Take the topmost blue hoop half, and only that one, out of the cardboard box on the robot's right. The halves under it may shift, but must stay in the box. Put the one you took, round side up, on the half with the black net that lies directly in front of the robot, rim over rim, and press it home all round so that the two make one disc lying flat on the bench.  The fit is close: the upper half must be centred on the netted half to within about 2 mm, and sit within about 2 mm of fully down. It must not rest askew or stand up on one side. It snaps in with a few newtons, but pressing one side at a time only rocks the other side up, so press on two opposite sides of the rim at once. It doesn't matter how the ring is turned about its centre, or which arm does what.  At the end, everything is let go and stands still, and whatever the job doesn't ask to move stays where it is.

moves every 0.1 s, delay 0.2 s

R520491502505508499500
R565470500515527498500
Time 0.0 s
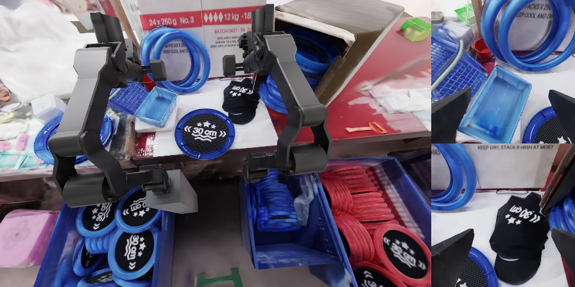C561 R527590385490567574599501512086 L433590373489567574599501514087

R599452489524542497500
R585457482521537497500
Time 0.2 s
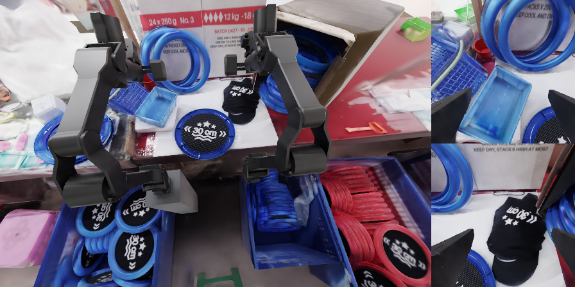C561 R532588385497564577600499504086 L433590373489567574599501514086

R541480487510518498500
R508496496502504500500
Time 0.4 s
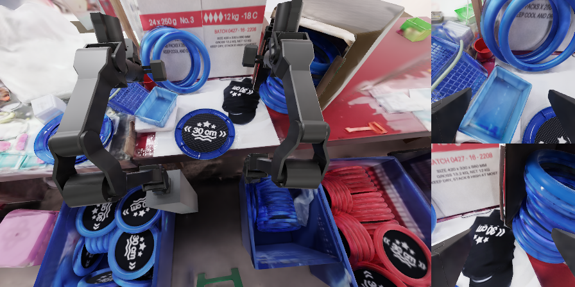C561 R553578383523550584597498474086 L433590373489567574599501514086

hold
hold
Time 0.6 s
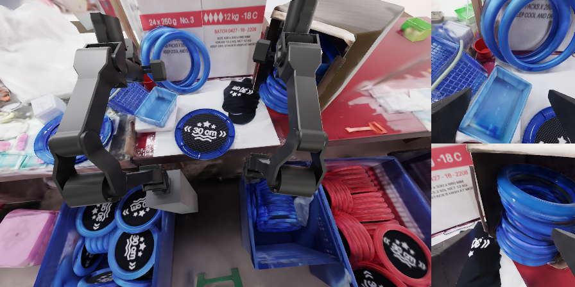C561 R559575381532545584594499465086 L433590373489567574599501514086

hold
hold
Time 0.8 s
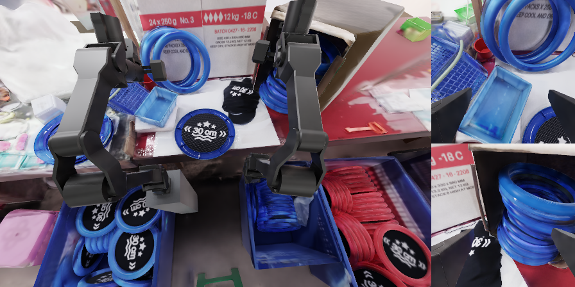C561 R558575381531545584594499466086 L433590373489567574599501514086

R501500505500498499500
R504502517499494496500
R509507532498488492500
R515510543498483488500
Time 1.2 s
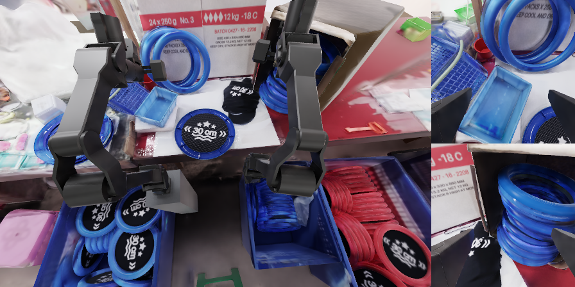C561 R559575382531545584594498467086 L433590373489567574599501514086

R522514548499480486500
R528518548500479485500
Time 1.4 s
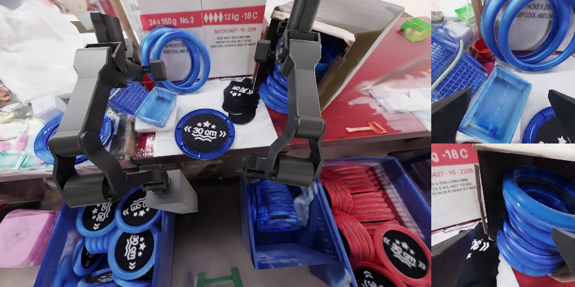C561 R561577389525545586597492476086 L433590373489567574599501514086

R531519542501480484500
R531518533503482485500
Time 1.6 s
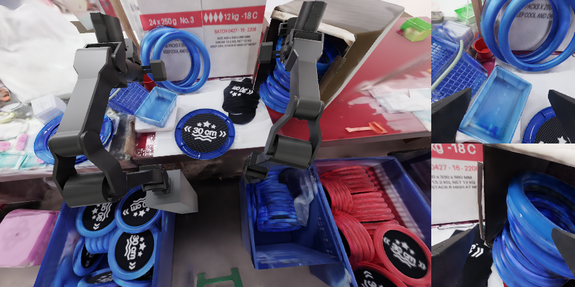C561 R566580399517543589598483490086 L433590373489567574599501514086

R526515523504485487500
R517510513503491492500
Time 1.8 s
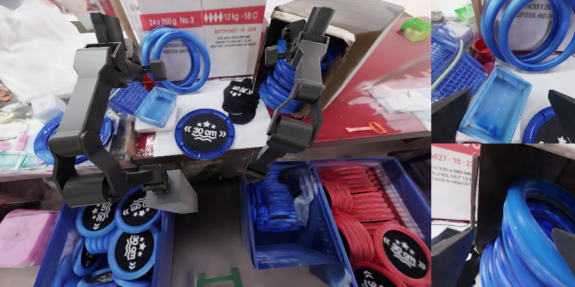C561 R573585407509541591596473503086 L433590373489567574599501514086

R506504505501496497500
hold
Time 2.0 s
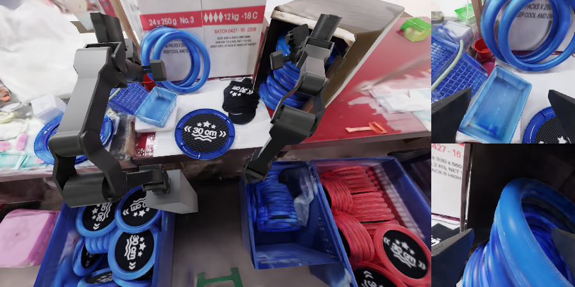C561 R578588411503538592593466511086 L433590373489567574599501514086

hold
hold
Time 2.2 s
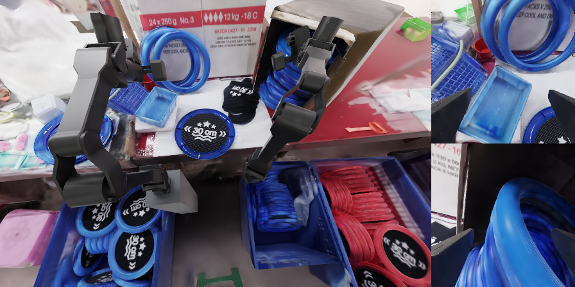C561 R579588412502538593592464513086 L433590373489567574599501514086

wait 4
R500500504500499500494
R498502508499499499494
R498501509500499499488
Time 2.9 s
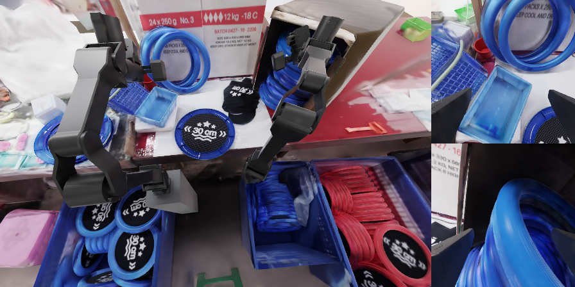C561 R579588412502538593593464513084 L433590373489567574599501514086

R499500508500499499491
R499500507500499500492
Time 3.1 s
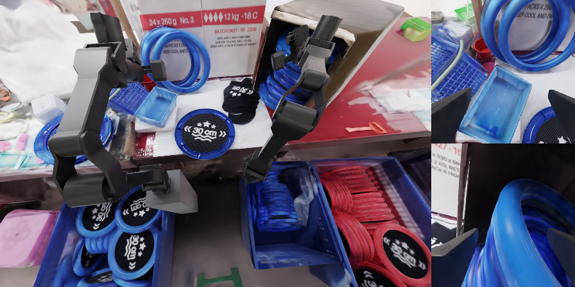C561 R578589414500538592592464514076 L433590373489567574599501514086

R499499506500499500505
R499500505
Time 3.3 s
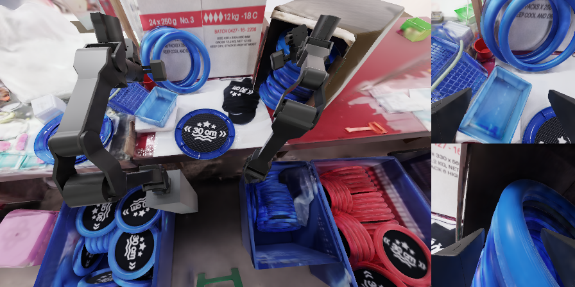C561 R578589415500538592592464515065 L433590373489567574599501514086

R499499505
R499499505
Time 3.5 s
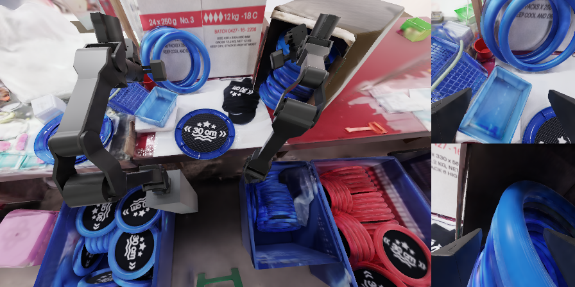C561 R578589416500539592592464515068 L433590373489567574599501514086

R499500505500499499500
R500499504
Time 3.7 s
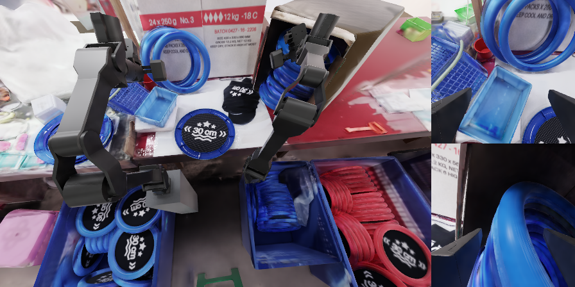C561 R578589417499539592592464516068 L433590373489567574599501514086

R500500504
R499500504
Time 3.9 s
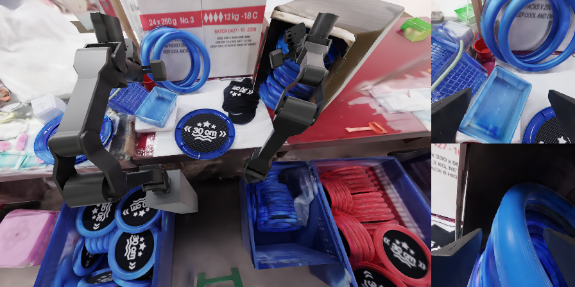C561 R577589418499539592592463516068 L433590373489567574599501514086

R500500504
R500500505500499500500
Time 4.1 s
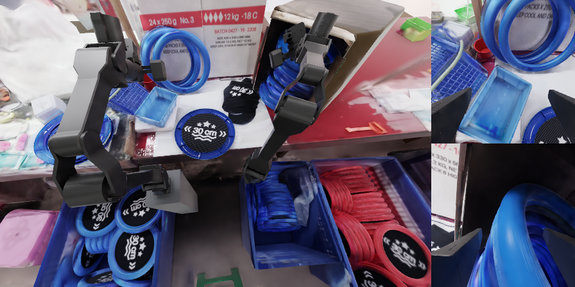C561 R577589419499539592591463517068 L433590373489567574599501514086

R500499505
R499499505
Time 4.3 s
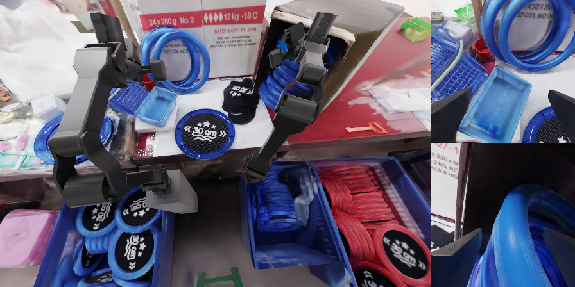C561 R577589420498539592591463517068 L433590373489567574599501514086

R499499504
R500500503
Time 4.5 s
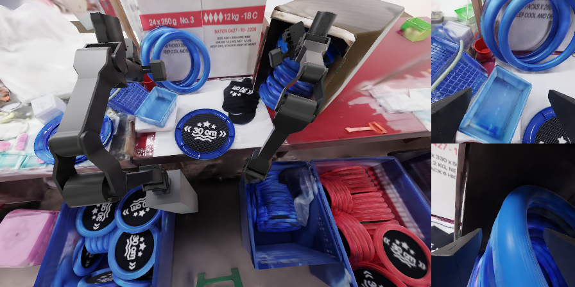C561 R577589421498539592591463518068 L433590373489567574599501514086

R500499502500500500494
R500500500500500500494
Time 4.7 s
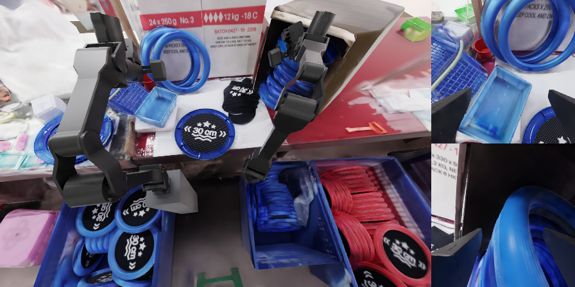C561 R576589422497539592591463518068 L433590373489567574599501514086

R500500500500500500488
R500500500500500500488
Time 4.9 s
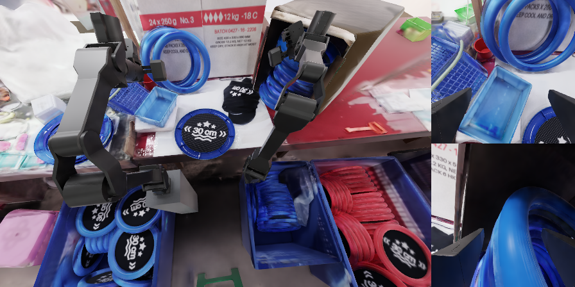C561 R577589422497539592591463518061 L433590373489567574599501514086

R501499500500500500488
R500500500500500500488
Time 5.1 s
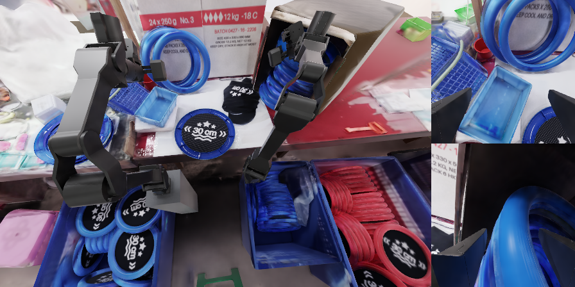C561 R577589422497539592591463518050 L433590373489567574599501514086

R500499500500500500488
R500500500500500500488
